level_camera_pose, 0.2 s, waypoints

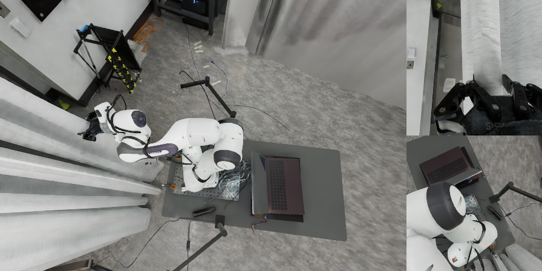R -558 873 318, -90 43 5, -5 0 -100, 57. Camera 2228, 0 95 31, 100 0 0
R361718329410543505495500400057

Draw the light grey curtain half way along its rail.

R364718337410542505495501400017
